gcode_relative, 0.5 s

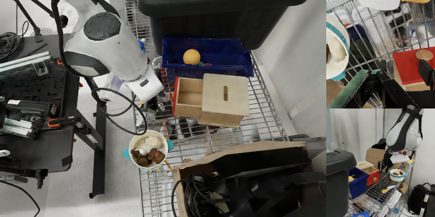R 648 -96 105, 30 2 -95, 28 95 11, 53. Camera 640 -427 713, 2 45 -89, 100 -7 -1

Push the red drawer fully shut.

G91 G1 X28.7 Y34.6 Z-22.5 A-1.3 B-4.0 C4.7 S52.0
